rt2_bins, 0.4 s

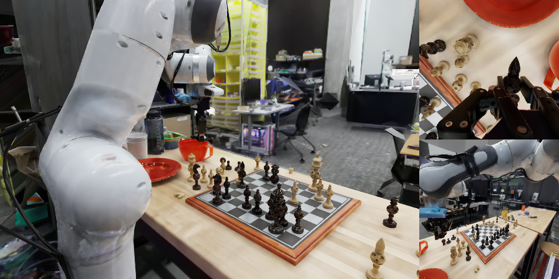R 527 375 143, -1 2 -100, 54 84 2, 27. Camera -104 -389 395, 64 72 -25, 75 -67 -1

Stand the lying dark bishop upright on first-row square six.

0 119 100 142 139 150 182 254
